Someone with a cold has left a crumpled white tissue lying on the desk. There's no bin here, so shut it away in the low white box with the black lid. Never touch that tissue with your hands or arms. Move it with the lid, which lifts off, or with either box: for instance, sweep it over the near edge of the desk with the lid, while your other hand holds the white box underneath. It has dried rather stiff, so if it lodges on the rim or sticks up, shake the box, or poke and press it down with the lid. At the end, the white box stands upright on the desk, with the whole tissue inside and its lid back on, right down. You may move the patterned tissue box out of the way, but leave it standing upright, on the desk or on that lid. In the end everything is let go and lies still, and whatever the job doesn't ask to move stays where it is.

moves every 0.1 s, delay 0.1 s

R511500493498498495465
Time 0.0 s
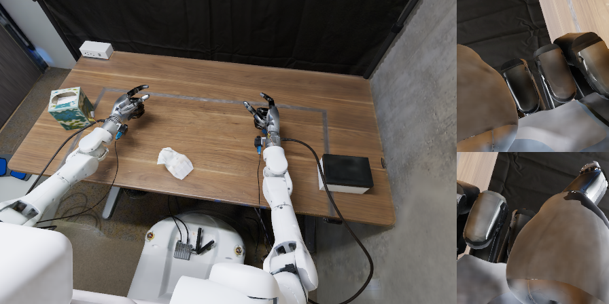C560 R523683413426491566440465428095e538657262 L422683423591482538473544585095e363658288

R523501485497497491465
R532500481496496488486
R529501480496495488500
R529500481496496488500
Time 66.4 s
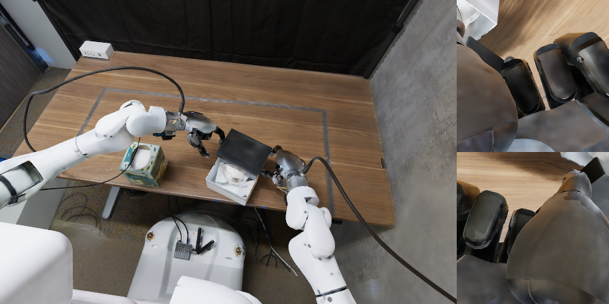C560 R534688345463588530451509414058e556630206 L487684360527593476556505583058e366644312

R482496474504499501500 L499493464503504499500
R479492471507499501500 L496492461505503500500
R481495475505498502500 L497494465503503500500
R481497476504498502500 L498495465502504499500
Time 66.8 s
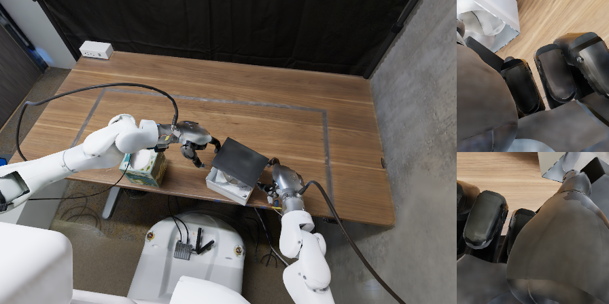C560 R531687334463586536449514415058e549626193 L484683350526595481557501582058e360645306

R479495473506499502500 L495495463504504499500
R480508477504499502500 L497507467503504500500
R484519488502498502500 L501518477501503500500
R486519497502498502500 L502521486
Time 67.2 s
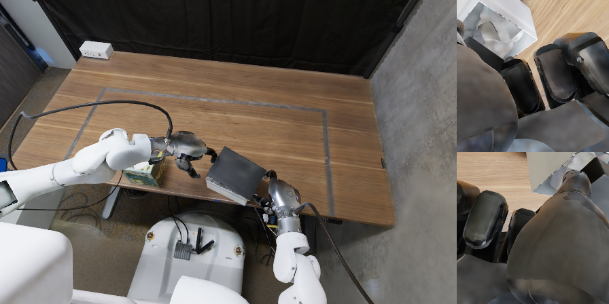C560 R528690326463584541448518417058e544622185 L481684342525596486559496581058e356646302

R487516500501498502500 L502520489
R487512502501497501500 L502517491
R487509503501497501500 L502515491
R483503506502497502500 L498509495
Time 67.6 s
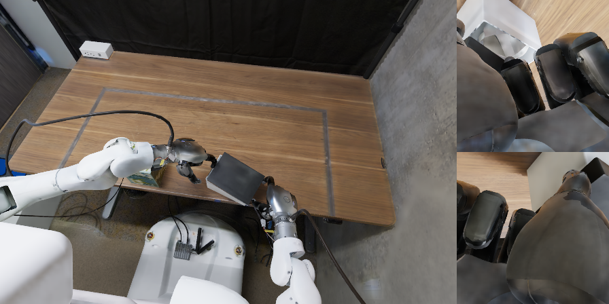C560 R527698325463584541448518417058e544625186 L481691341525596486559496581058e355647299

R479498509502498502500 L494503498
R479494511502498501500 L494499501
R480493512502498501500 L495498501
R485492514502497501500 L500498503
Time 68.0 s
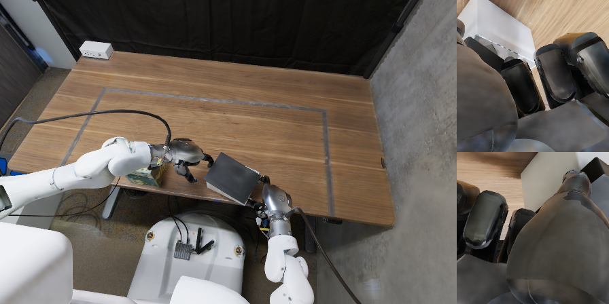C560 R524700327463584541448518417058e544628189 L477693343524596486559497581058e353645299

R489492515502498502500 L504498505
R492493517502498502500 L507498507
R492495517 L509498506
R491496514498498500500 L507502504495502498500
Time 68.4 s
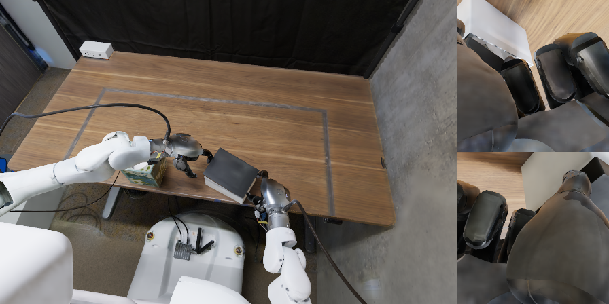C560 R524699332463583541448518416058e545631192 L477693348524596486559497581058e353644300

R490497510495498500500 L505505500492502498500
R488495510494497501500 L503507501492501498500
R488496510494497501500 L503507500492501498500
R488496510494498500500 L504507500491502498500
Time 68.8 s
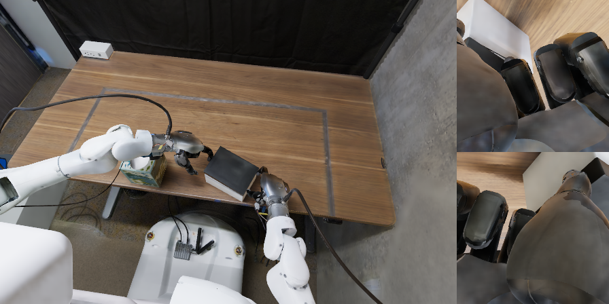C560 R524701335463587532449510415058e548634197 L477696351526594477559503581058e355644303

R488497510494498500500 L504507500491502498500
R488497510494497501500 L504507500492501498500
R489497510495497501500 L504506499492501498500
R489496507497498501500 L505503496494502498500
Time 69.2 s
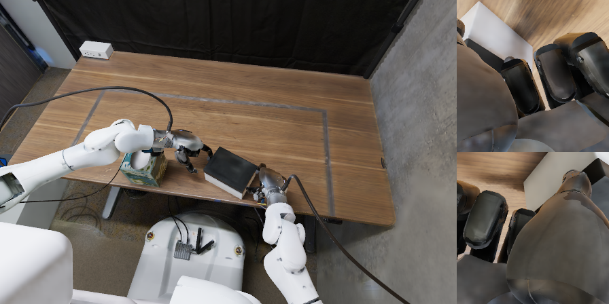C560 R523702338464591523449501414058e551636204 L476700354527591467558512581058e356644304

R489496507 L506499497497502498500
R490495507 L506498498
R490495509501498501500 L506498499
R491496509 L507498499
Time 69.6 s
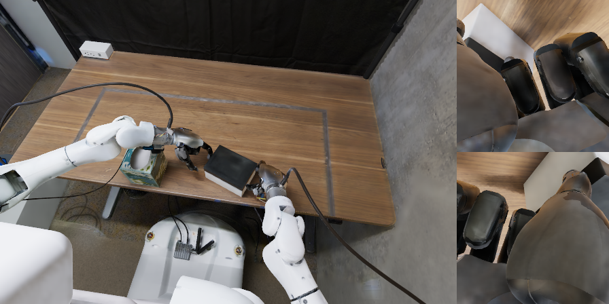C560 R523702340465591520449499414058e553637208 L476701356528589465558513581058e358644306

R491496509502498501500 L507497499
R491497506501498501500 L507497495
R491497503501498501500 L506497492
R491496501 L506498491500503499500
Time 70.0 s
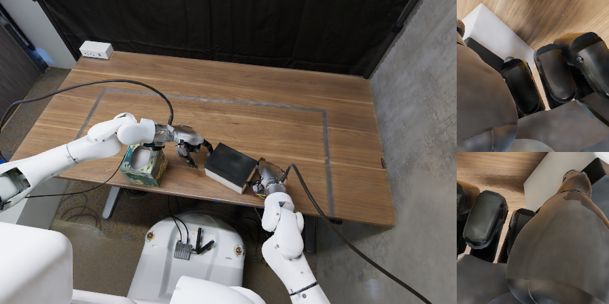C560 R523702343465591521449500414058e553638210 L476701358528589465557514581058e359644307

R491496501501498502500 L506497491500503499500
R491497501501498502500 L507497491
R491496501 L507497491
R491496501 L506498490
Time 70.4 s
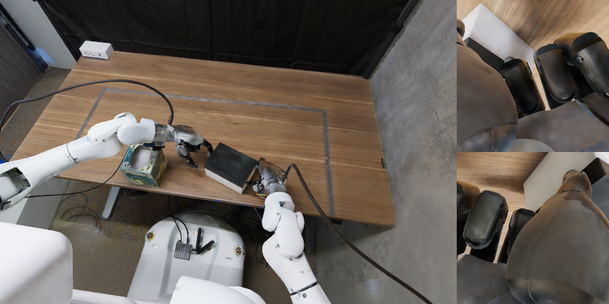C560 R523702343464591520449499414058e553638210 L476701359528589465558513581058e359644307

R491496501 L506497490
R491496501 L507497490
R501496496 L496497496
R511496490 L486497501
R510486491501501500500 L490487505499504499500
R506478494500505499500 L496477511500504500500
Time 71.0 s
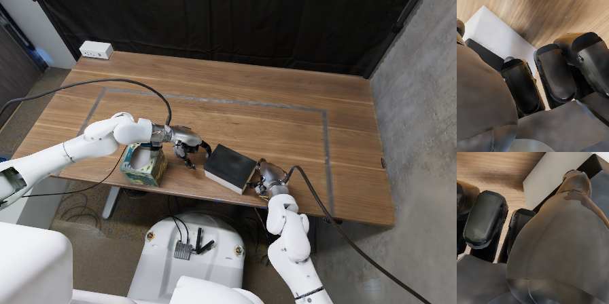C560 R525700341463590521450499413058e553636208 L474700357528589463561514578058e357642307

R489478503501504500500 L509477506501503500500
R481486509 L517484500501502500500
R475497512 L521495490
R474501513 L522500487
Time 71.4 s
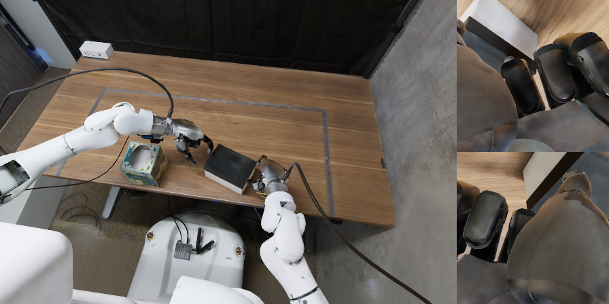C560 R522694342464591523446500416058e553637208 L477693358526589462564514576058e359641310

R482508508 L514508490
R490513503 L507512494
R498515500 L500514499
R499513499 L499513500
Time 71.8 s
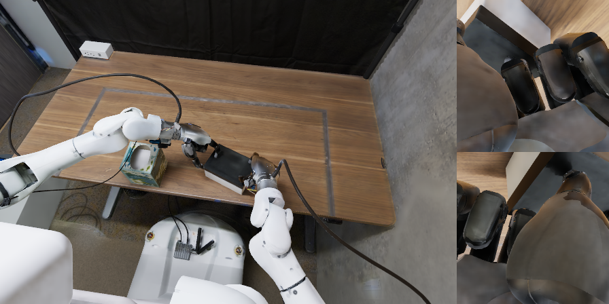C560 R517697345464590523447500416058e553641213 L483696355527589462564513576058e363643310

R500509499 L498511499
R499509497 L497510497
R501496494 L494498498
R504484493 L491486499
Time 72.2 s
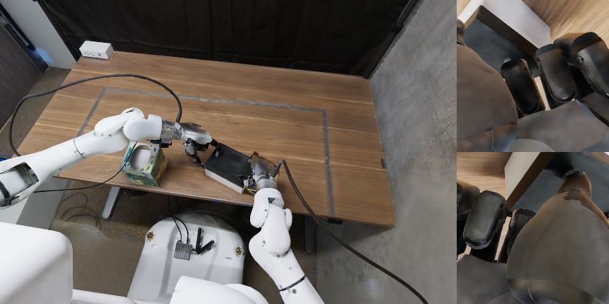C560 R517697346464590524447501415058e552641213 L483696356528589463564512576058e363643310

R514482489 L482483506
R520484489 L480483514
R522491487 L480488516
R512495493 L489493509
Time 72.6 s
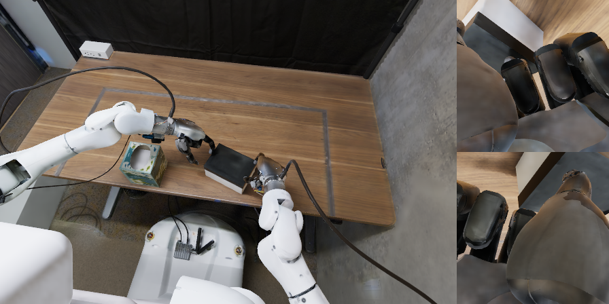C560 R522692341464590523447500415058e553637209 L477692358526588461564514575058e359641311

R510497495 L490496508
R509498494 L489496507
R511498493 L487497510
R510499494 L490497508
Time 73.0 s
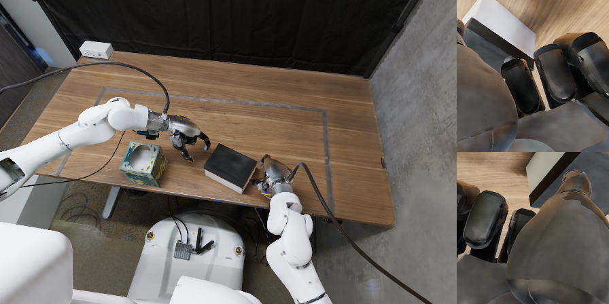C560 R526691339464590523447500415058e553634205 L473690360526588461564514575058e357639311

R508499494 L491497507
R508500495 L492497506
R507500495 L492497507
R507500495 L492497506
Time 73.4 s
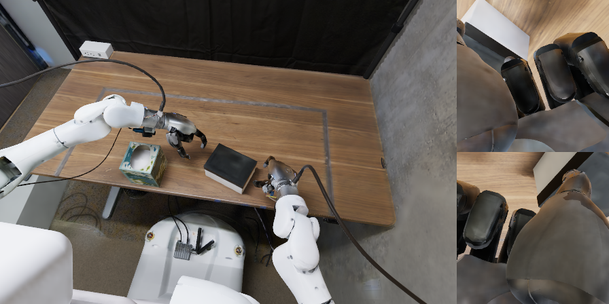C560 R529690338464590523447500415058e552633202 L470690362526588461564514575058e355638311

R505500496 L493497506
R503501498 L496498504
L498498503
L499499502
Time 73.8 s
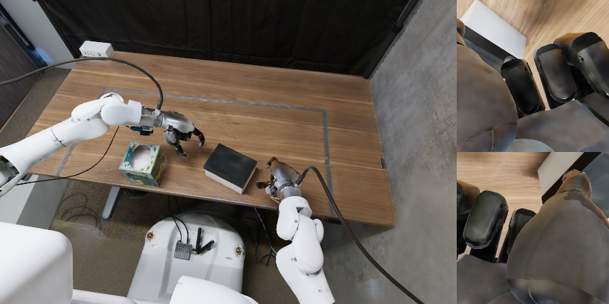C560 R531690337464590523447500415058e552632201 L469689363526588461564514575058e355637311

L499499502
L499499502
hold
hold
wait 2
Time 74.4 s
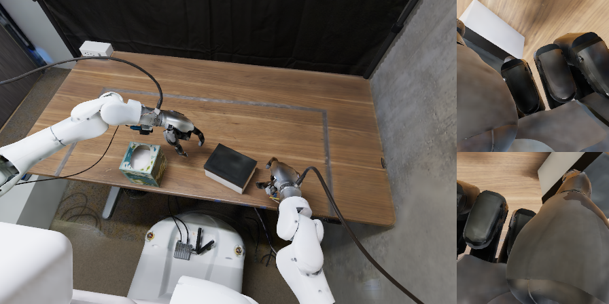C560 R531690336464590523447500415058e552632200 L468689363526589462564514576058e355637311

hold
hold
hold
hold
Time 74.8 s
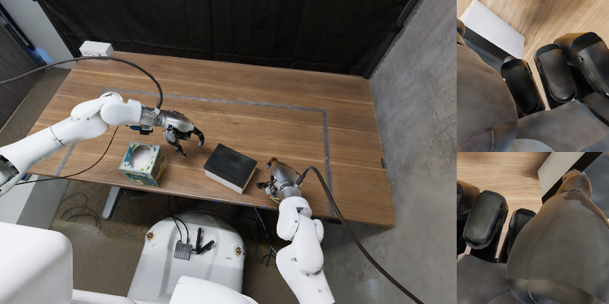C560 R531690336464590523447500415058e552632200 L468689363526589462564514576058e355637311

hold
hold
hold
hold
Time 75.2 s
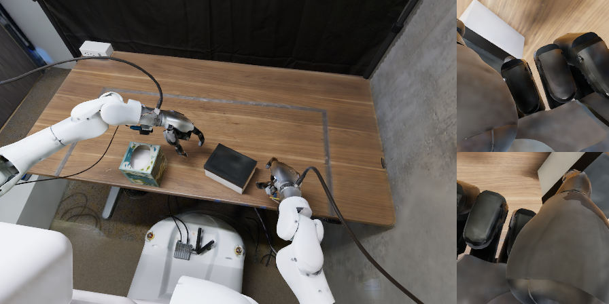C560 R531690336464590523447500415058e552632200 L468689363526589462564514576058e355637311

hold
hold
hold
hold
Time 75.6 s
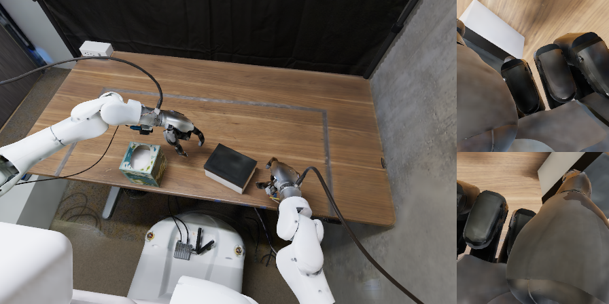C560 R531690336464590523447500415058e552632200 L468689363526589462564514576058e355637311

done
